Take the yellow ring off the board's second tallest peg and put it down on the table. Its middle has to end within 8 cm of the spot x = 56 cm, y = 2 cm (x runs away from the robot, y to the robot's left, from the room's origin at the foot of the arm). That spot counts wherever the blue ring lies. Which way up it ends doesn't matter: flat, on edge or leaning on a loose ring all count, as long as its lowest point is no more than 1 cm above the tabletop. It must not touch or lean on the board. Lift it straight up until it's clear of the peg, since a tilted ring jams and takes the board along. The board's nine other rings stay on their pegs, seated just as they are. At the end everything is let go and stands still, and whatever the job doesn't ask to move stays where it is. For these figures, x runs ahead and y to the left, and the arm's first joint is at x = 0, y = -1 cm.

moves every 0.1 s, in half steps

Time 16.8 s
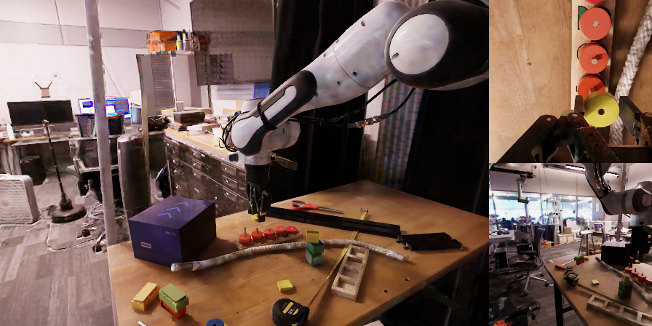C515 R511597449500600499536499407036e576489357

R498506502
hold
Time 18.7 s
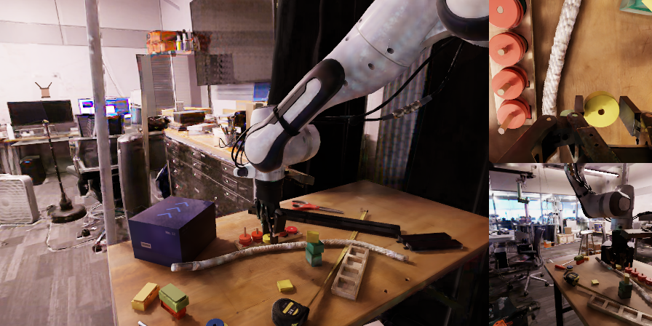C515 R518602423501600498537498407036e582476344

R530540437
R521538457
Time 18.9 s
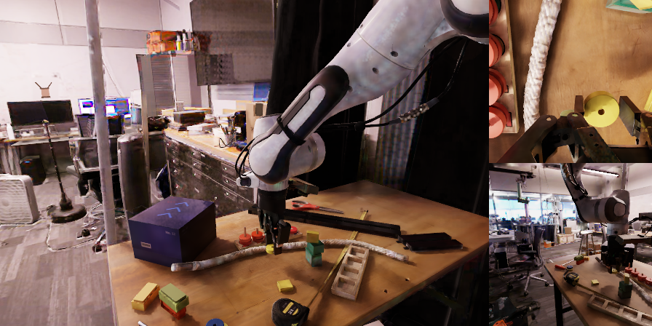C515 R519605419501600498537497407036e582476343

R517534473504502502490
R513534480506502502490
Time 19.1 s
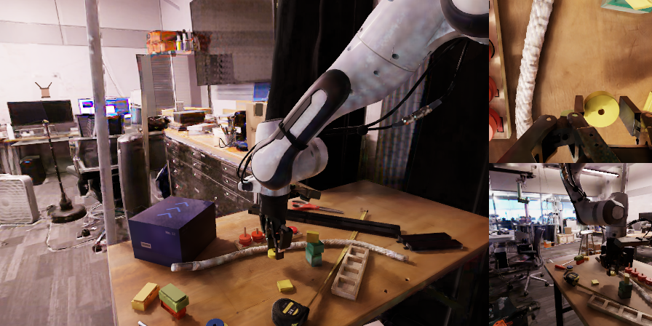C515 R520608418501600498537497407036e582475343

R509534484504502502490
R506532488
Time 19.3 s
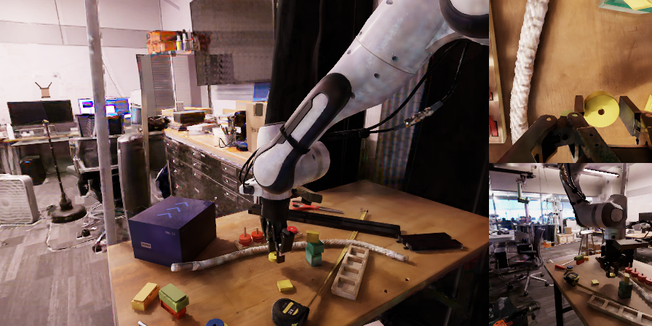C515 R520610417501600498537498407036e581476343

R504530490
R504528492
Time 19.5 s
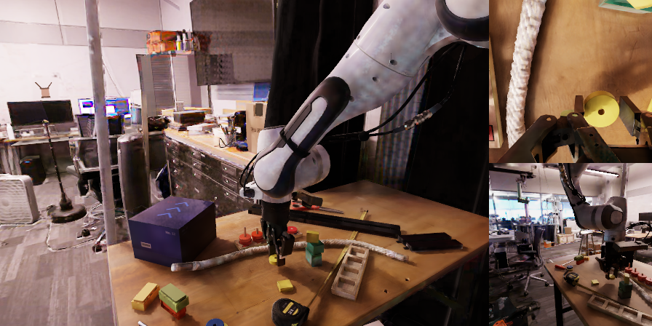C515 R521612416501600498537498407036e581476344

R504526494
R504526494
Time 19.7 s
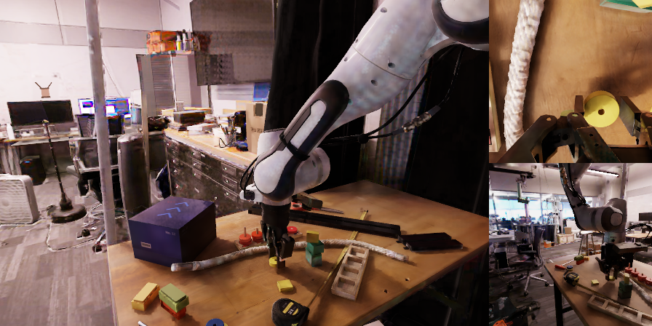C515 R521614416501600498537498407036e580477345

R504524494
R504522494
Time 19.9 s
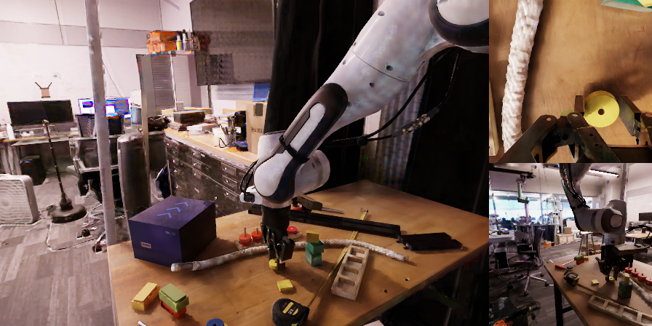C515 R521615416501600498537498407036e580478345

R504516494
R504510494
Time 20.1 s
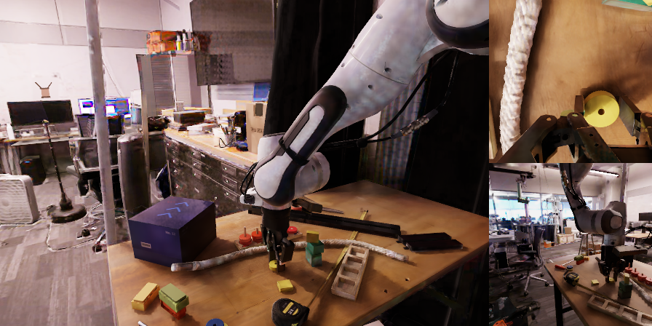C515 R521616416501600498537498407036e580478346

R504506494
R504504494
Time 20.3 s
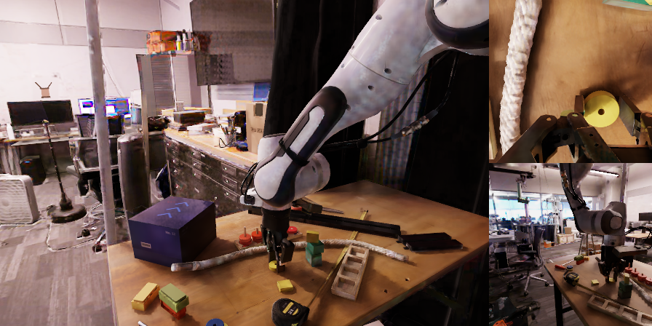C515 R521616416501600498537498407036e579478346

R504504494
R504502494
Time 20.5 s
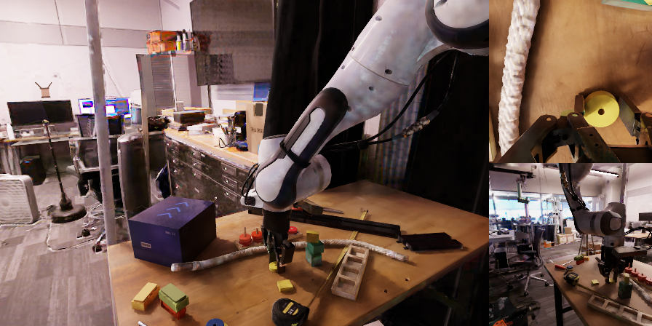C515 R521617416500600499537499407036e579478346

R502498494
R504498494
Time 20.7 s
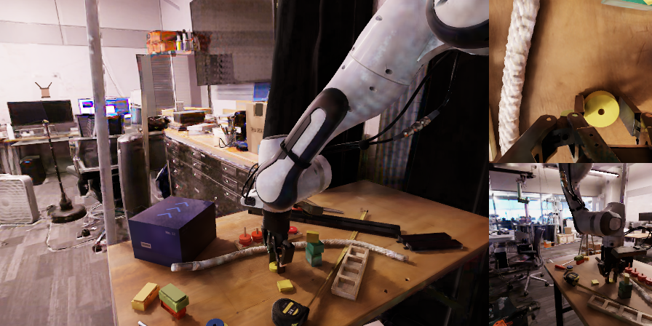C515 R521617416500600500536499407036e580478346

R504498496
R504498496
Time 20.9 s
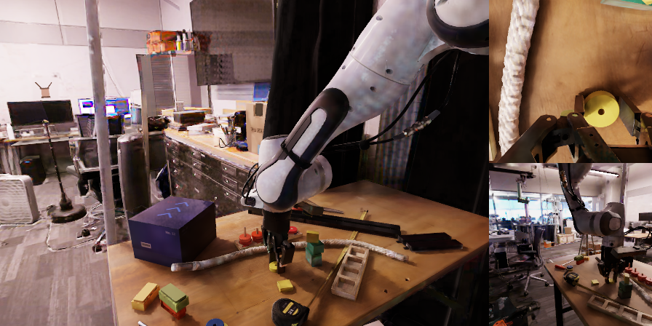C515 R521617416500600500536500407036e580478345

R502498496
R502498496
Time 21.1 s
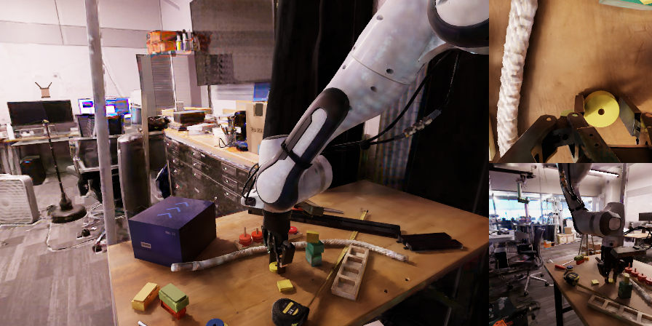C515 R521617416500600500536500407036e580478345

hold
hold
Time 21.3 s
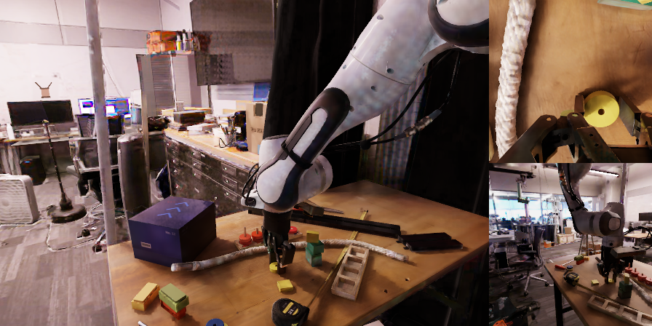C515 R521617415500600500536500407036e580478345

hold
hold
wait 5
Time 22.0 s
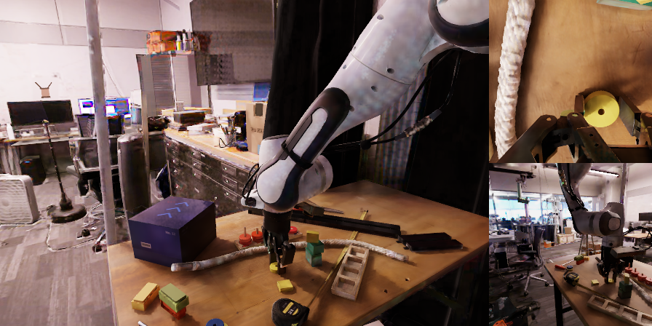C515 R521617415500600500536500407036e580478345

R502498502500500500514
R500496502500500500514
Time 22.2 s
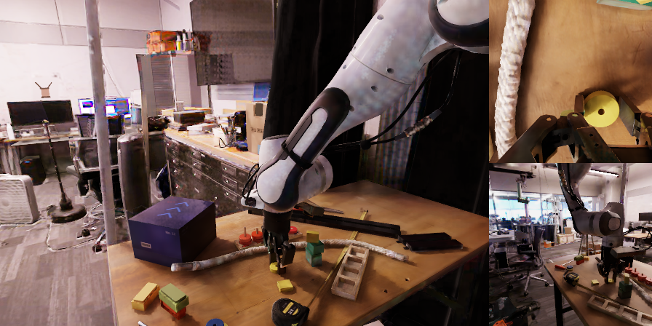C515 R521617415500600500536500407039e580478345

R500496502500500500514
R500496502500500500508
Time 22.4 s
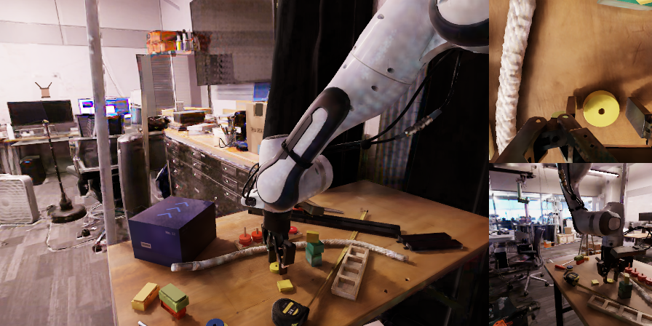C515 R521617415500600500536500407050e580477345

R502484502
R502472500
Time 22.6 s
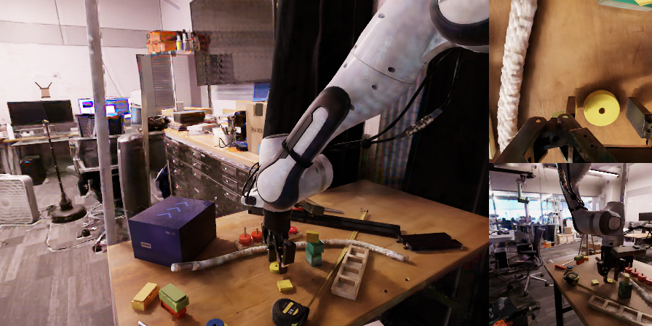C515 R521616416500600500536500407050e580477345

R502438500
R500410498
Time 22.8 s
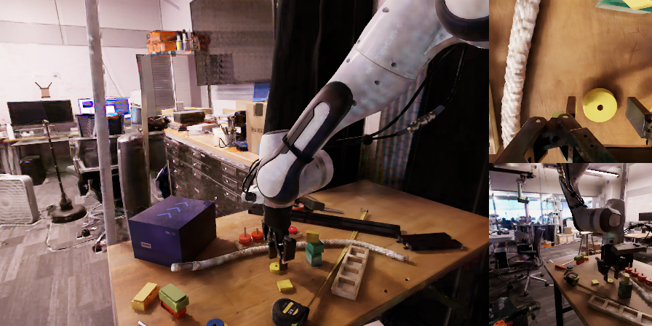C515 R521612416500600500536500407050e582476343

R498384498
R498370498
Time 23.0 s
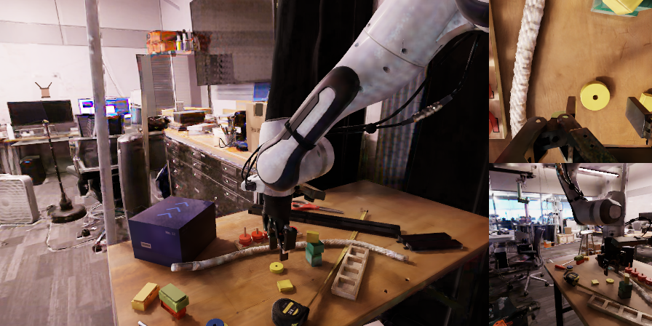C515 R522604416501600500536500407050e584473340

R496404500
R496444500
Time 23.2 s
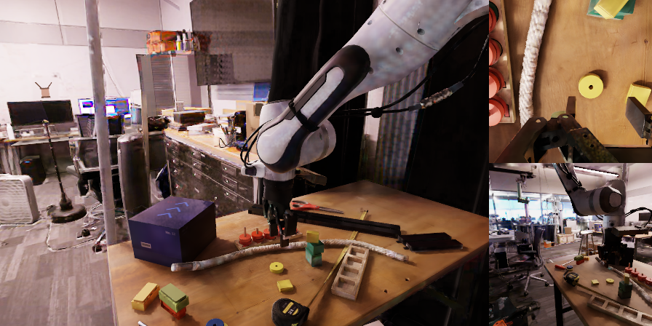C515 R522596416501600501536500407050e587470336

R494482500
R492506500
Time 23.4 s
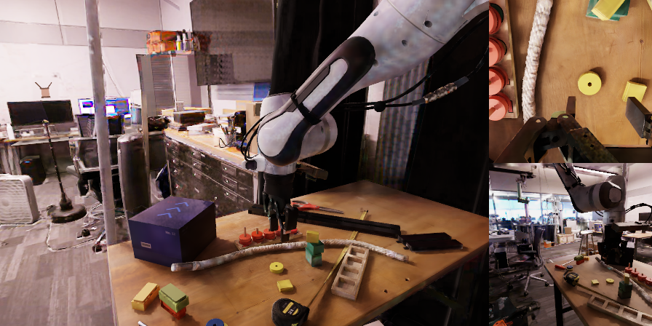C515 R522593416501600501536501407050e588469334

R492512500
R492512502
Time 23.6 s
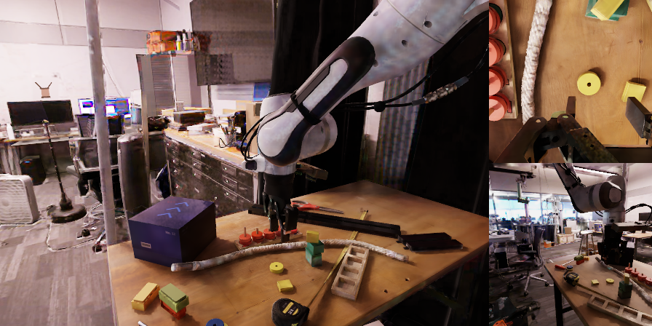C515 R522593415501600501536501407050e588469334

R492510502
R492508504
